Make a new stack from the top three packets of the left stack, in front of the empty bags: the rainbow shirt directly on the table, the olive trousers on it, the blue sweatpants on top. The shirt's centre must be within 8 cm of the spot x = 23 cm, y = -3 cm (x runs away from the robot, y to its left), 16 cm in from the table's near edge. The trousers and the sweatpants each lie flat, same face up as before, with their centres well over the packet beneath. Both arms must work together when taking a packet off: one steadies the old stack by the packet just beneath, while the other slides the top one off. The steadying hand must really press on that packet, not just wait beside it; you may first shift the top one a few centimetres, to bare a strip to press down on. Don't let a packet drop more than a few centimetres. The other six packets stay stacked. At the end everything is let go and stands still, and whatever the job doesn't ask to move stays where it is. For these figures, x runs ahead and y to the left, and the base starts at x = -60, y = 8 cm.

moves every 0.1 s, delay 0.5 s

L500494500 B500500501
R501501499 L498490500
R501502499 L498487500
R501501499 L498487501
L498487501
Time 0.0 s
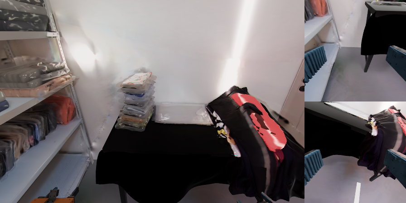C525 R599645337496536593595472515088e627642197 L407661356500539592600498501088e406654211 E500526

R501501499 L498493501
R501501500 L498500501
L498502500
L498502500
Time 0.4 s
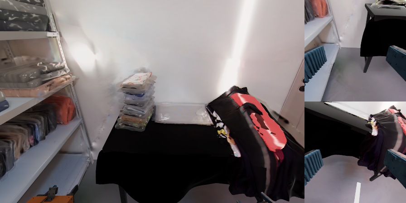C525 R599645337496536593595472515088e627642198 L407657356499539592600497502088e405654213 E500526

L498502500
L498502500
L498501500
hold
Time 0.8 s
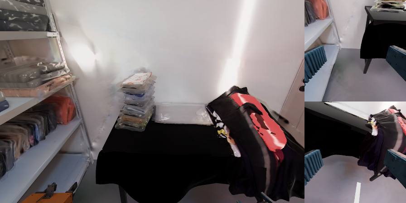C525 R599645337496536593595472515088e627642197 L407653356499538592600497502088e405654214 E500526

hold
L501501503e500501503
L504501510500501499500e499503512
L508501521499502499500e499505524
L511499532499504498500e498506537
L515495542500505497500e498506548
L516492549499505498500e497504557
L520487556499506498500e497500567
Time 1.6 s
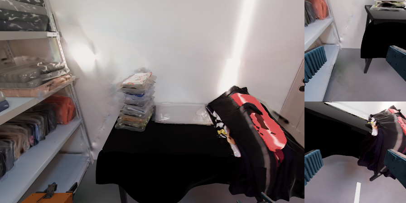C525 R599645337496536593595472515088e627642198 L407654357500538592600497501088e404655216 E500526

L522479562499508498500e497494574
L522471565499509498500e496487579
L523460566500509497500e496480582
L523452565500509498500e496471582
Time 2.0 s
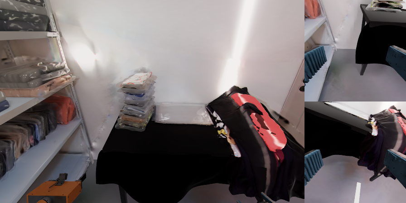C525 R599645337496536593595472515088e627642197 L413654374507541591600494495088e403656236 E500526

L522443562500509499500e496462582
L521433558500510498500e496454579
L520426552500510498500e496446574
L519420544501510499500e496441567
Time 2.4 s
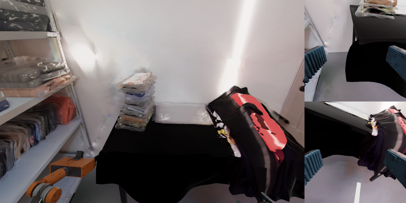C525 R599645337496536593595472515088e627642197 L422646396519543588598490483088e402653263 E500526

L518416535501510499500e496437559
L516415527501510499500e496435551
L514416519502510499500e496436542
L512420512502509499500e497439533
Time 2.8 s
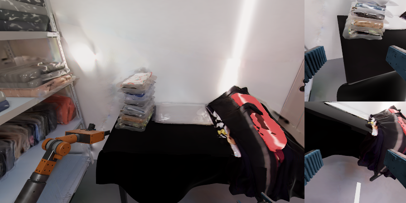C525 R599645337496536593595472515088e627642197 L432623421534544583594487469088e400637295 E500526

L511428506502508499500e498444526
L509435501502507499500e498451519
L506448498502505500500e498460513
L504461498502504500500e498470508
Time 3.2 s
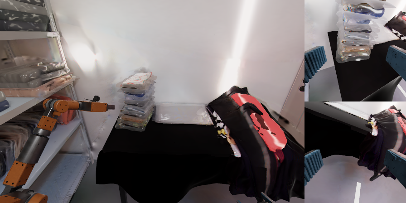C525 R599645337496536593595472515088e627642198 L440591434547543577588486455088e398612318 E500526

L502478499e499482505
L500491500e499493502
L500498500
hold
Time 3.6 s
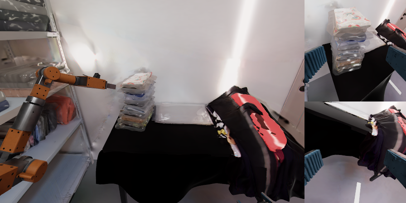C525 R599645337496536593595472515088e627642198 L445560436556540572582486444088e397589329 E500526

hold
hold
R499500503e498502503
R496501511501499497500e492508511
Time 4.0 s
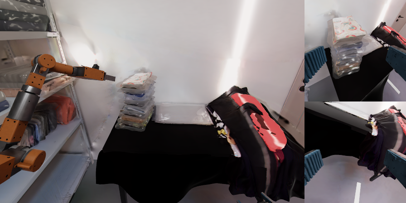C525 R599645337496536593595472515088e626643199 L446555436558540571580487442088e397583331 E500526

R492501523502499494500e484516522
R486500535503498492500e475523534
R478496546505496489500e468525546
R469491554506495487500e463525557
R458484562506493485500e458522568
R446473567507491483500e454516577
R435461569508490481500e451508582
R426449568509488479500e449498585
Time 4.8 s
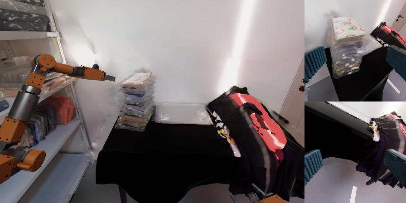C525 R594646348497533594591461516088e619649209 L446555436558540571580487442088e396583331 E500526

R419437563511487478500e449488583
R415428555512487476500e451479579
R413423544513488475500e453471573
R416420532514489476500e456466564
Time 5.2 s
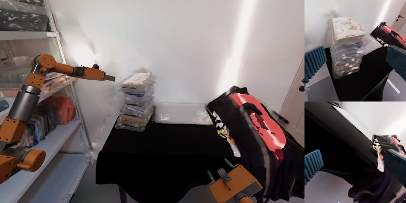C525 R576638374494526596576438521088e601656237 L446555436558540571580487442088e396583331 E500526

R421423521513490477500e460464554
R431430512512492479500e466464544
R444441505511494482500e473469533
R459456501509496486500e481476522
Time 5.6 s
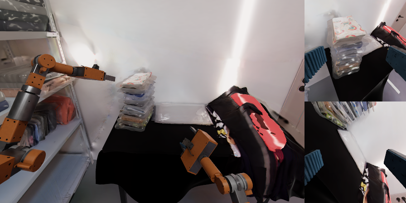C525 R542613399483514598544413520088e580651270 L446555436558540571580487442088e396583331 E500526

R476474500505498492500e489486512
R491490500502499497500e496495505
R498498500
hold
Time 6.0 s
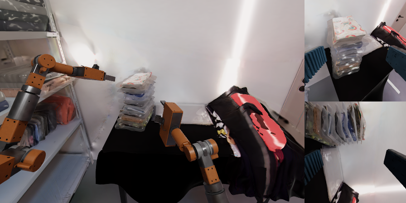C525 R509581407473502596507400504088e564637291 L446555436558540571580487442088e396583331 E500526

hold
hold
B505500500
B510501500
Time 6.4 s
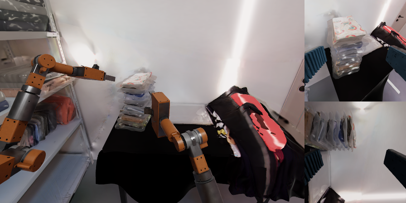C525 R502574406471500596500400500088e560632296 L446555436558540571580487442088e396583331 E500526

B515501500
B518501500
B519501500
B519502500
B519502500
B519502500
B519502500
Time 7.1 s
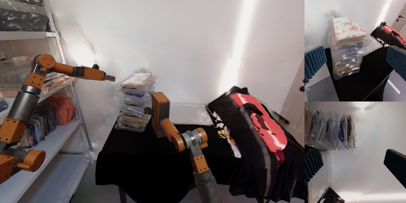C525 R502574407471500596500400500088e560632296 L446555436558540571580487442088e396583331 E500526

B519502500
B519502500
B519502500
B519502500
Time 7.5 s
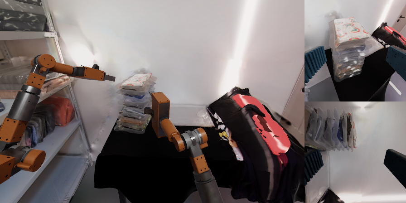C525 R497574406471500596500400500088e555631296 L441554435558540571580487442088e391583331 E500526

B519502500
B519502500
B519502500
B519502500
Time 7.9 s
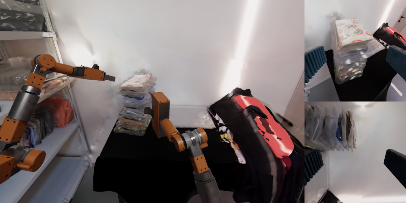C526 R500578406472500596500400500088e556636295 L443559436559540570580487441088e393587332 E500526

B519502500
B519502500
B519502500
B519502500
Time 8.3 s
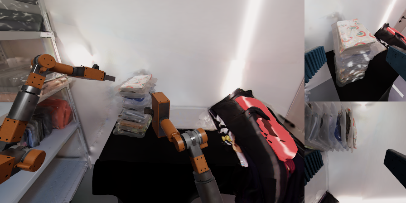C526 R498573405472500596500400500088e554631294 L442554435559540570580487441088e391582331 E500526

B519502500
B519502500
B519502500
B519502500
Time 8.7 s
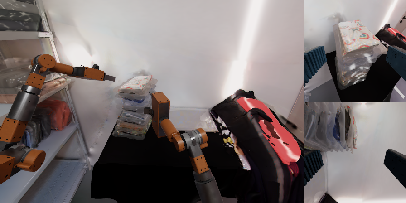C526 R500573406472500596500400500088e556631294 L444554435559540570580487441088e393582331 E500526

B519502500
B519502500
B519502500
B519502500
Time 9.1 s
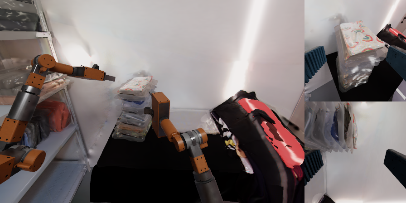C525 R499573408472500596500400500088e556631297 L442554437558540571580487441088e392582333 E500526

B519502500
B519503500
B519503500
B519502500
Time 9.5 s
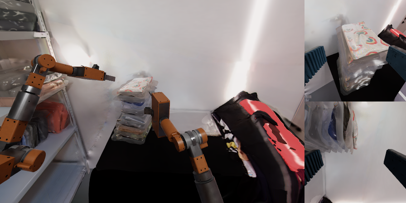C525 R497573406472500596500400500088e553631295 L440554436559540570580487441088e390583332 E500526

B519502500
B519502500
B519502500
B519502500
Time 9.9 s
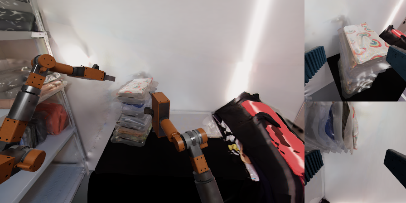C526 R499575409472500596500400500088e556633298 L442556438558540571580487441088e393584334 E500526

B519502500
B519502500
B519502500
B514502500
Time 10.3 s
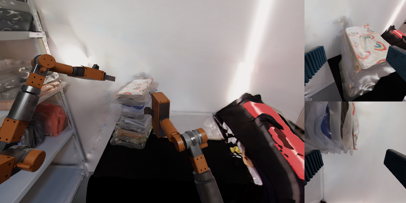C526 R498577405472500596500400500088e554634293 L441557435559540570580487441088e391586330 E500526

B509502500
B505501500
hold
hold
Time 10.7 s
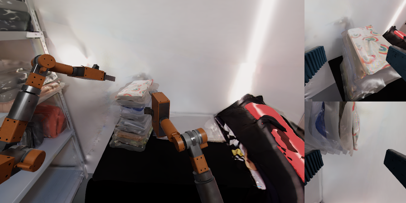C526 R499575406472500596500400500088e555633294 L443556436559540570580487441088e392584332 E500526

hold
hold
L502504503499500500460
L505508506499501501460
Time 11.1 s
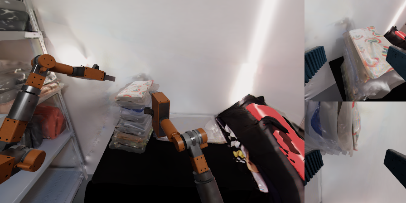C526 R500576407472500596500400500088e557634296 L444557437559540570580487441088e394585332 E500526

L506510507499501501460
L506509508499501501460
L507509508499501501460
L506509508499501500460
L506510507499501500471
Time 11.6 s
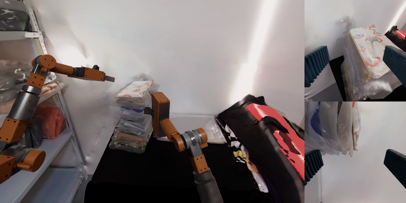C526 R500576407472500596500400500088e557634296 L444559437558541570580486441072e394585332 E500526

L506509507499501501484
L507509508
L507509508
L506509507499501501500
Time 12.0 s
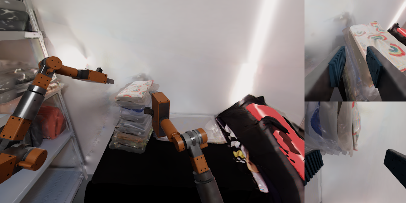C526 R500576407472500596500400500088e557634296 L446563441559543569579487441023e395584333 E500526

L506509507
L506508508499501501500
L507510508
L506509508
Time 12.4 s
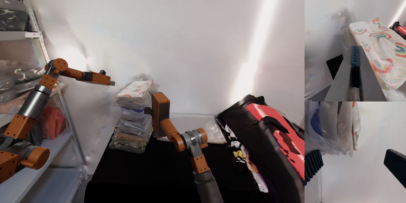C526 R500576407472500596500400500088e557634296 L449567444559544568579487440000e397583333 E500526

L506509507499501501500
L507509506
L508506506499501501500
L509506503
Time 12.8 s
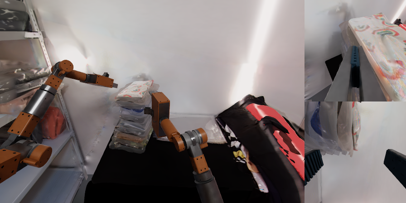C526 R500576407472500596500400500088e557634296 L451571447559546566578487439000e399581334 E500526

L510502501
L511502499
L512500497
L513500496
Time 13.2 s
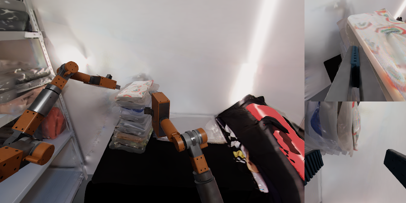C526 R500576407472500596500400500088e557634296 L454575451559548565578487438000e402579335 E500526

L513501497
L513501497
L512500496
L508500497
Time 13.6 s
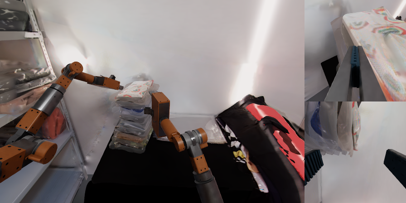C526 R500576407472500596500400500088e557634296 L458575451560548564577487438000e404578335 E500526

L507500498
L508500498
L508500498e510503500
L507500498e510503499
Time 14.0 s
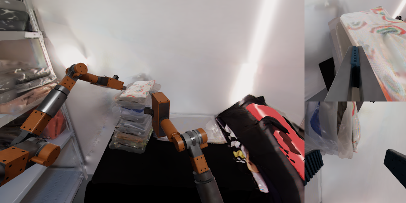C526 R500576407472500596500400500088e557634296 L463575450559548565578488438000e407580335 E500526

L508500498
L507500498
L506500498
L504500499
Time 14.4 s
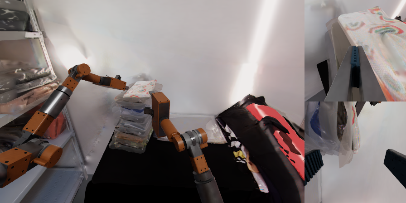C526 R500576407472500596500400500088e557634296 L466575449559548565578488438000e408581335 E500526

L501502500
L499505500
L499505500
L499505500
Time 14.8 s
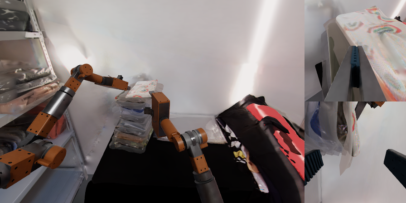C526 R500576407472500596500400500088e557634296 L469575448559548565578488438000e411582335 E500526

L499505500
L499503500
L499503500
L499505500
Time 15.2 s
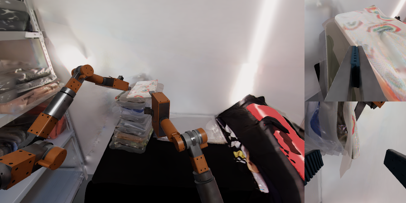C526 R500576407472500596500400500088e557634296 L469576448559548565578487438000e411582335 E500526

L499506501
L499506501
L499506500
L499505500
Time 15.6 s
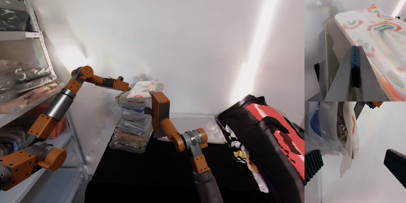C526 R500576407472500596500400500088e557634296 L469576448560547565577488438000e411583334 E500526

L499503500
L500502499
L500502499
L500502500
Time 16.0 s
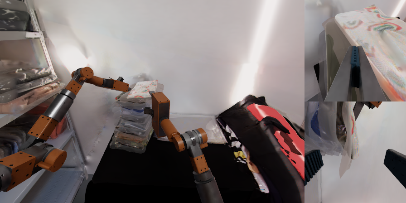C526 R500576407472500596500400500088e557634296 L469577448560546565577488438000e411584334 E500526

L500502500
L500502500
L500502500
L500502500
L500502500
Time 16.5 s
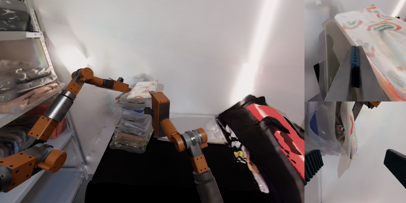C526 R500576407472500596500400500088e557634296 L469578448560546565577488437000e411584334 E500526

L500502499
L500502499
L500502500
hold
R500500505
R500500511500499500500 L500502500
R500500514 L500502500
R500499514500498500500 L500502499
R499499514
R501499514 L500502500
R499500513500499500500
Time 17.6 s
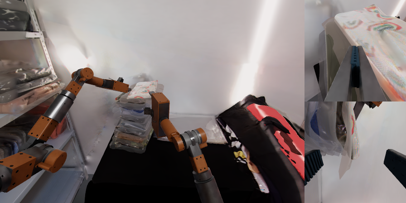C526 R500577408472500596500400500088e557633296 L469578448560546565577488437000e411584334 E500526

R498499513
R498499513500500500495
R497499511500500500495 L500502500
R497500511500500500494 L500502500
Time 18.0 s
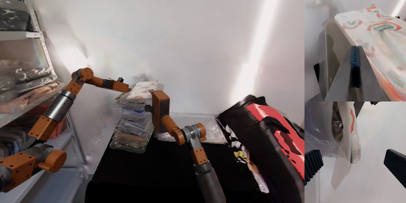C526 R500577414470500595500400500088e560631300 L469578448560546565577488437000e411585334 E500526

R497500511
R496500511500500500495 L500502500
R496500512 L499502500
R496499512500500500495 L500502499
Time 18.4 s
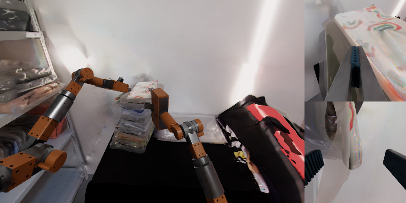C526 R499577420469500595499400500084e560628304 L469578448560546565577488437000e411584334 E500526

R496500511 L500502499
R496499511500500500495 L500502500
R497500511e492493502 L500502500
R498499506500500500460e492497499 L500502500
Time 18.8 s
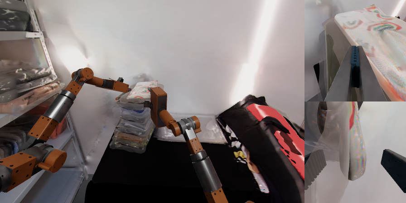C526 R498577425469500595499400500078e560625306 L469578448560546565577488437000e411584334 E500526

R498500501499499501460 L500503500
R504500497500501500460 L500503500
R510500494500503500460 L500502499
R511500492500503500470 L500502499
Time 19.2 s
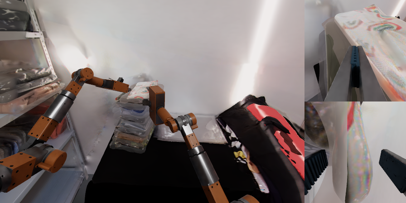C526 R496577429469500595499400500073e559623308 L469578448560546565577488437000e411585334 E500526

R511500492500502500482 L500502500
R511500492500502500485 L500502500
R512499492500503500485e493507489 L500503500
R512499492500503500485e492507488 L500503500
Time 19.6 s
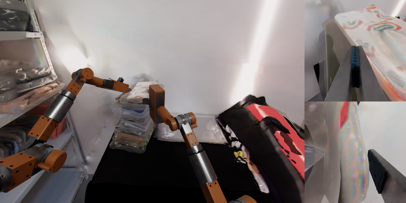C526 R497576429470500595499400500032e557622308 L469578448560546565577488437000e411585334 E500526

R510500492500503501490 L500502500
R511500492 L500503499
R511500492500502500490 L500503499e505502499
R512500492500503500490 L500503500e505502499
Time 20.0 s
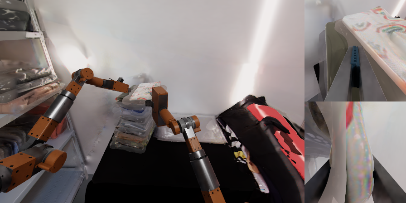C526 R502577426474501596499400501023e557626304 L469578448560546565577488437000e411585334 E500526

R511500492500503500490 L500502500
R511500492500503500490 L500503500
R511500492500503500490 L500502500
R511499492500503500490 L500502499
